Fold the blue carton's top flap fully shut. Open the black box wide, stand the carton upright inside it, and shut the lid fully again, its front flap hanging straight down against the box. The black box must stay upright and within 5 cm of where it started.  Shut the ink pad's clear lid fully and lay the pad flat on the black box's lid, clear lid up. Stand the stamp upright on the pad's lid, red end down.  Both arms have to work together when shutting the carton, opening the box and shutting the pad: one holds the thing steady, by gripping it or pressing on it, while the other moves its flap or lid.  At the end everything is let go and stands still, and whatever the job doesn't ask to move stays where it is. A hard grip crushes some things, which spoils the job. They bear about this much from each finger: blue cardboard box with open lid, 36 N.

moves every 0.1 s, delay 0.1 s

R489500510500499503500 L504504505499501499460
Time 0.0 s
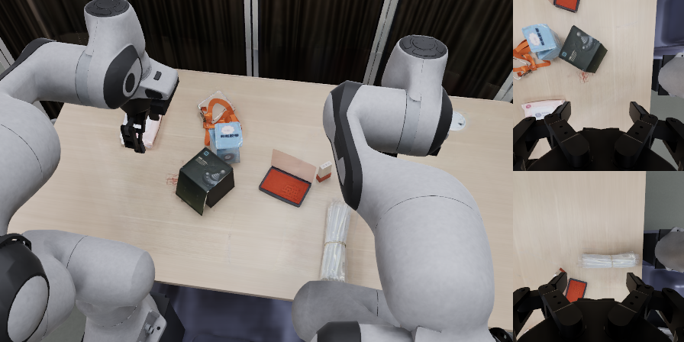C558 R564702376501600497478497402085e538615263 L441703403499600497477497403085e417615290

R477500520500498507500 L509508510499501498460
R473500526500497508500 L512510513498501497460
R475500525500498507500 L512509513498502497460
R475499523501498507500 L511508512498502496460
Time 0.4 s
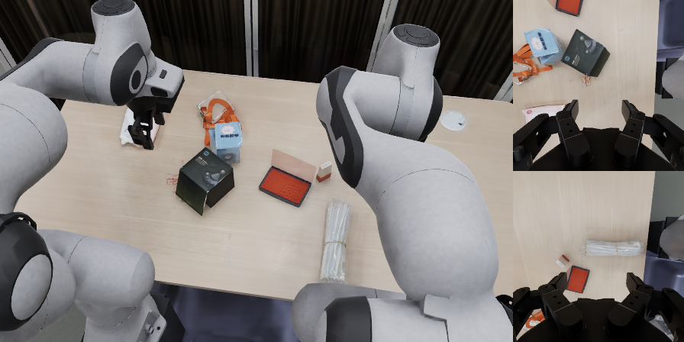C558 R554703385491600497481496402085e541612271 L445707407502600495475496403055e418613296

R474500522501497507500 L511509512499502497460
R475501524501498507500 L511509512499502497460
R475500525500498508500 L512508512498501497463
R475499524500497508500 L510508512498501497472
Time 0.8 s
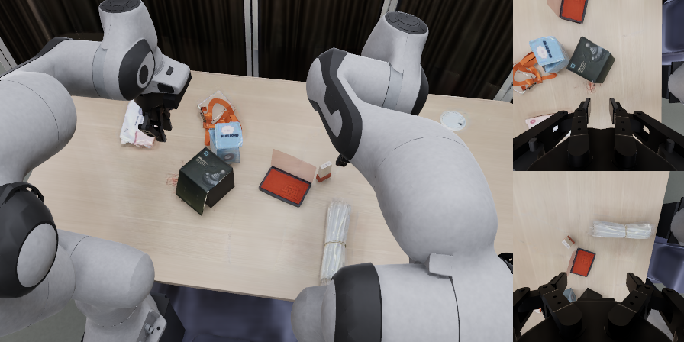C558 R545703393482598498485495401085e544610278 L449710410506600494473495404024e419610303

R476502523500497508500 L510510513498502497480
R475504523501498508500 L512510513499502496489
R477505522501498507500 L511508511499502497500
R478509521501497507500 L511508512498502497500
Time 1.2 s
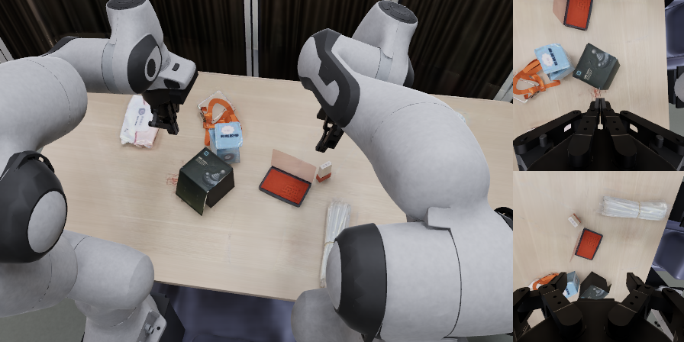C558 R533704404470595498489495401085e546608291 L453714416510599491470494405002e421609313

R478513521500497508500 L512509513498502497500
R480515519500498508500 L511509513498501497499
R482518518501498507500 L511509512499501497499
R482520517501498508500 L512508511499502496499
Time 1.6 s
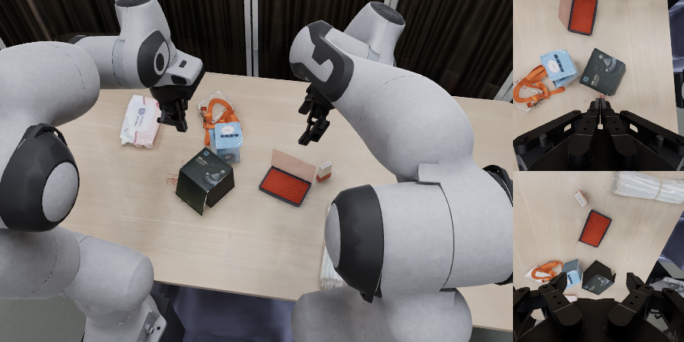C558 R525710412460592498494495400085e546608302 L458718420514598488468493405002e423608322

R482522516501498507500 L511509512498502497499
R483524518501498507500 L511510512498501497499
R483523517501498508500 L511508513498501497499
R483524515500497508500 L510508511499502497499
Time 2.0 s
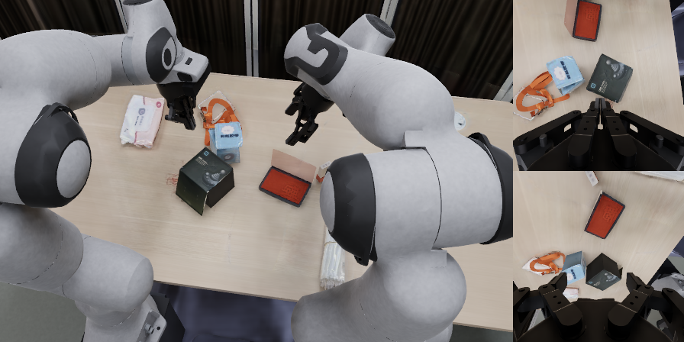C558 R518719418450587497497495400085e546610314 L462722425518597485466492406002e425608330

R484526517501497507500 L511510512498502497499
R482525518501498507500 L512510513498502497499
R483524516501498507500 L511509513498502497499
R483525516501497508500 L511508512499501497499
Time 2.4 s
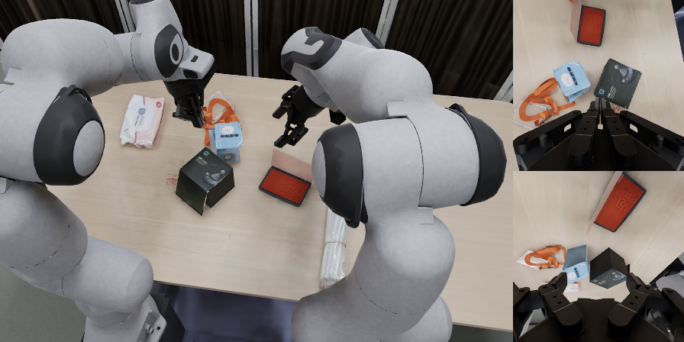C558 R511730424442581496502496400085e545614327 L466726429521596482463491408002e428609337

R483525517501498508500 L511508511499501497499
R483524517500498508500 L511509511499502497499
R483524517501498507500 L511510513498502497499
R483523517501498508500 L511509513498501497499
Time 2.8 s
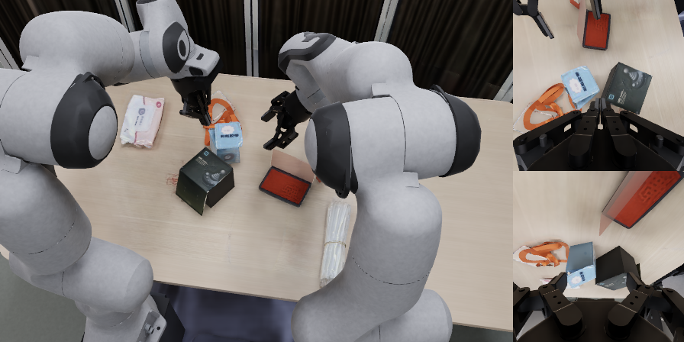C558 R504741431434575495505497400085e544620340 L470729434524595480461491408002e430611344

R484522514501498507500 L511508511498501497499
R490514510500498505500 L507505507
R492509508500499504500 L506504505499501498499
R492508507500499504500 L506503505
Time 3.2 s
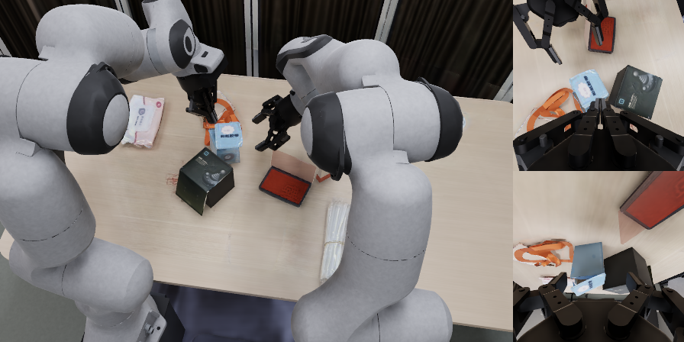C558 R499747435428570493508498400085e544627349 L473732437527594478459491409002e432613350

R492513508500499503500 L506504506499501499499
R493512507500499503500 L505504505
R495506506 L504503504499501499499
R496504504501499502500 L504502503
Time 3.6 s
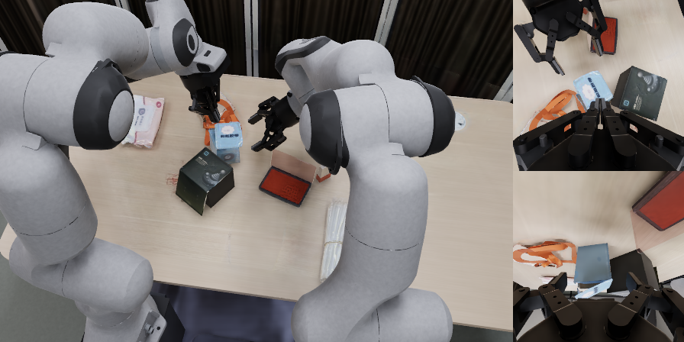C558 R496752438426567493509499400085e544630353 L475733439527594477458490410002e433614353

R496505504501499502500 L504502503499501498499
R495506504 L503502503
R496506504500499502500 L503503503
R497504504 L503502503
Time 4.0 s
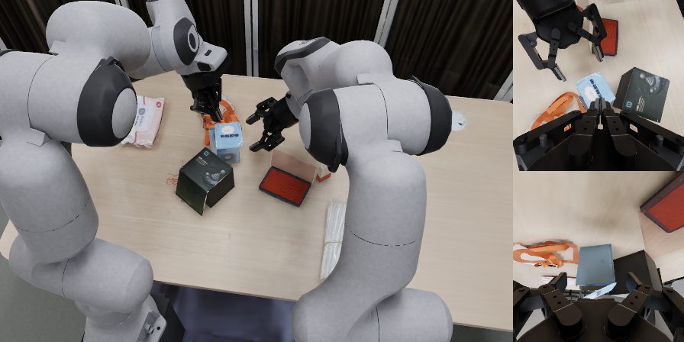C558 R495754439425566492510500400085e544632355 L476734440528593476458490410002e434615354

R498502502 L502501502
hold
hold
hold
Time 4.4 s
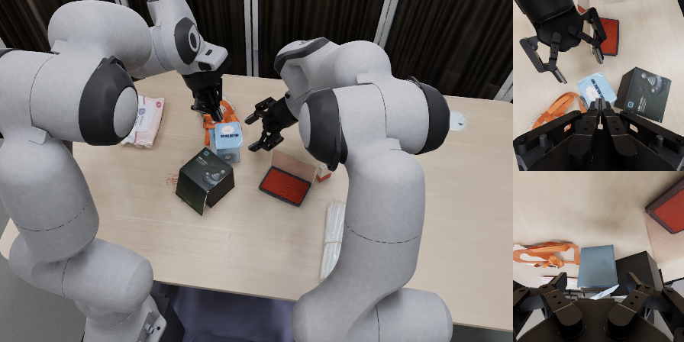C558 R494755439424565492510500401085e544634357 L476734440528593476458490410002e434615355

hold
R492512500500499501500 L502503499
R483523499500497501500 L503505498
R482525500 L503506497
R486517502 L503506497500499500499
R491506501 L503506497
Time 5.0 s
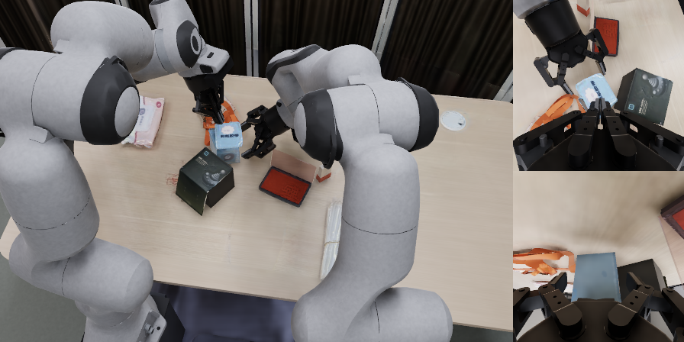C558 R489762439424564490513500401085e543638360 L477736439529593476458490410002e434615355

R491507500 L503506497
R490510499 L503506496501499500499
R490510500 L503506497
R494506501500500500474 L502506496
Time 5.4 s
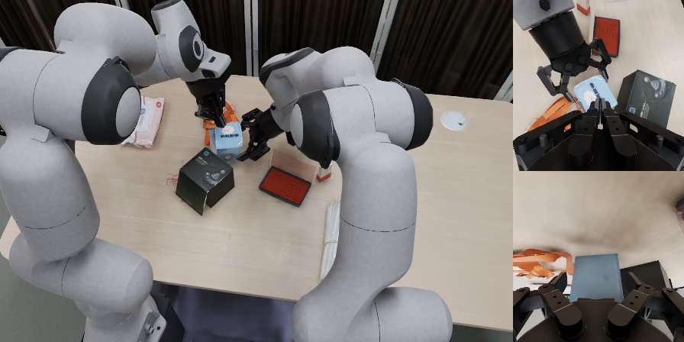C558 R484766438424564490513500401085e542640362 L478739438529593477459490409002e435615355

R498503502500500500474 L502505496500499500499
R500501502500500500477 L503505497
R500500501500500500487 L503506497
R500501500500500500491 L503509499
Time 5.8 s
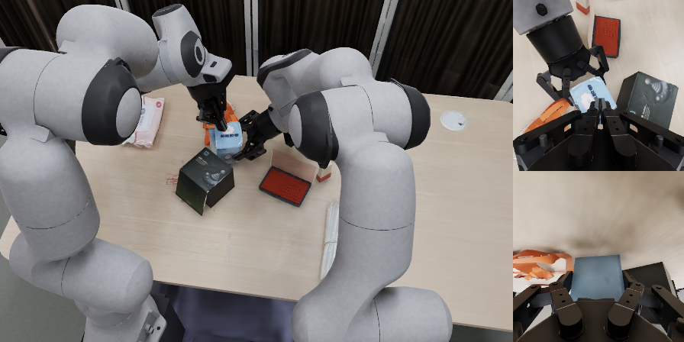C558 R484766438424564490513500401068e541641362 L479741437529593477459490409002e435616356

R500501500500500500492 L501511501
R500501500500500500492 L500513503
L500511504
L500509505
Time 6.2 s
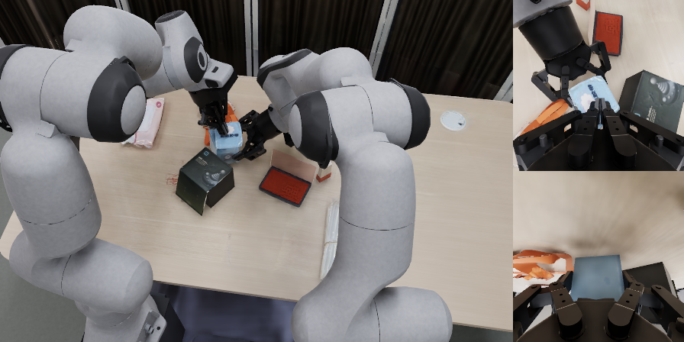C558 R484766438424564490513500401067e541641362 L479746437529593477459490409002e436617358

L500506504
L500506502
L500507501
L500508501
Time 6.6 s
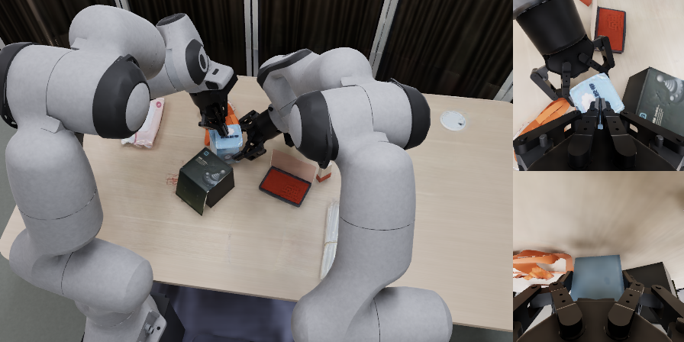C558 R484766438424564490513500401067e541641362 L479748438529593477459490409002e437618360

L500507501
L501503501
L501502501
L501502501
